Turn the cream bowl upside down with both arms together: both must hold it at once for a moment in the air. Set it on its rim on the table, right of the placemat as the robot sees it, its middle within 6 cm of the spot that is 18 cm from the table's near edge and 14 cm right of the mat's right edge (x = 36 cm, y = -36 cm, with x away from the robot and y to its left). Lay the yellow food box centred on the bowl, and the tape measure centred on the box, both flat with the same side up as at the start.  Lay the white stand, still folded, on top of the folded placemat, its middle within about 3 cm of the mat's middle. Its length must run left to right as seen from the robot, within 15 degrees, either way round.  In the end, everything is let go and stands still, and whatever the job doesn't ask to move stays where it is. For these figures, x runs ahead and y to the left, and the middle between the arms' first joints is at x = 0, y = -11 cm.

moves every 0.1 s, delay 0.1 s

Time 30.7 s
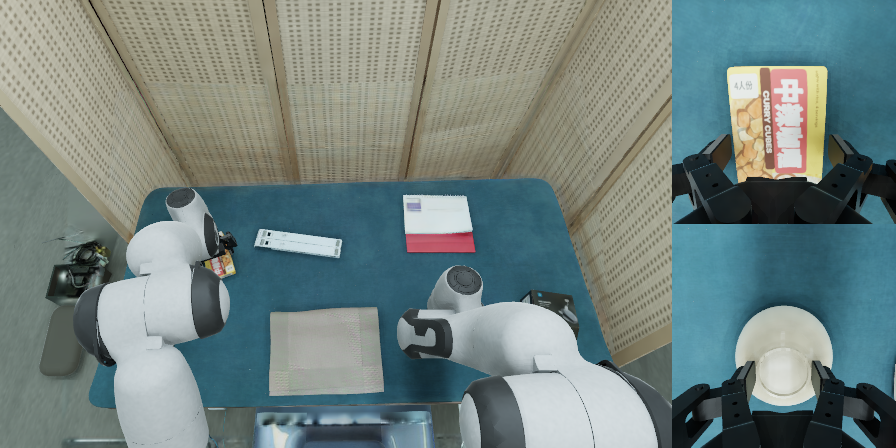C560 R562777329500600500400500499049e562625258 L405788386499600499407499464085e431652300

L498509509
L498508509
L498508510
L499508509
L499507508
L499505505
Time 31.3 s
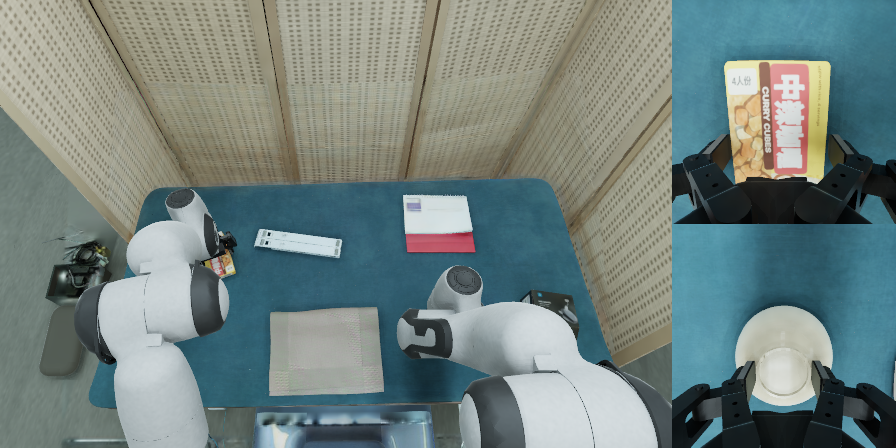C560 R562777329500600500400500499049e562625258 L404790388500600500407500463085e430653301

L500502503
hold
L501497499
L500497498
L500497498
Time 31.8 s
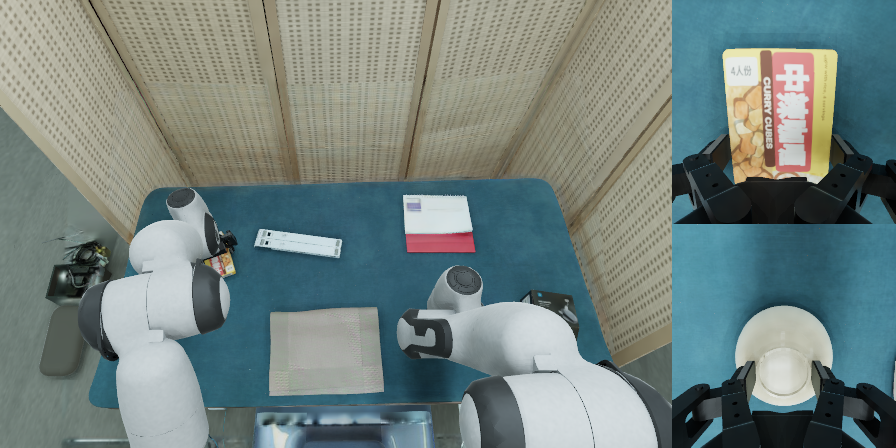C560 R562777329500600500400500499049e562625258 L404792389500600500407500463085e430655303

L500497497
L500497497
L500497497
L500497497
L500497497
R500500500500501500536 L500497497500500500460
R500500500500501500536 L501498497499499500460
R500500500500501500536 L501499497499499500460
R500500500500501500531 L501501496499500500460
R500498502500501500516 L501502497499500500460
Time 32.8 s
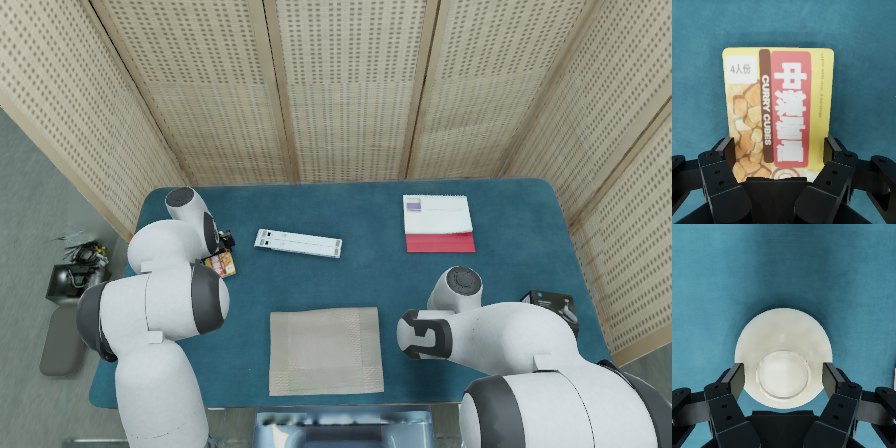C560 R562777328500600500400500499075e562625258 L404791389500600500407500463070e430654302

R501498503 L501501498499500500460
R501497503 L501501498
R500497503 L501501498
R500497503 L501501498
R500498503 L501501498
R500498503 L501501498
R500498503 L501501498
R500498502
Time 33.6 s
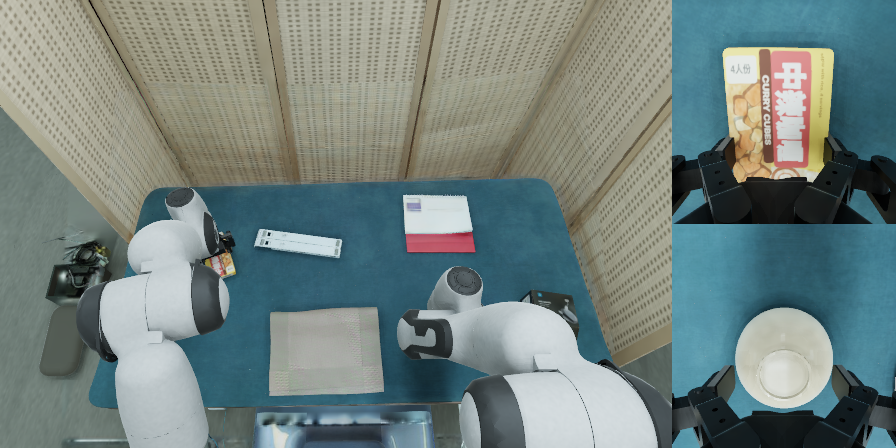C560 R562777328500600500400500499085e562625258 L404791389500600500407500463070e430654302

hold
hold
hold
hold
hold
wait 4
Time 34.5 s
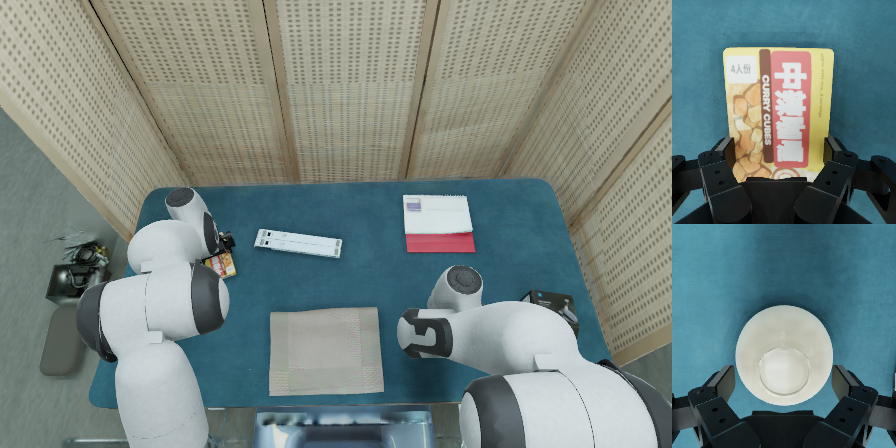C560 R562777329500600500400500500085e562625258 L404791389500600499407500463070e430654302

R500485500 L500487500
R500472500 L500473500
R510455499 L503452499
R519442498 L504432501
R531449495503498500500 L514433497503499501490
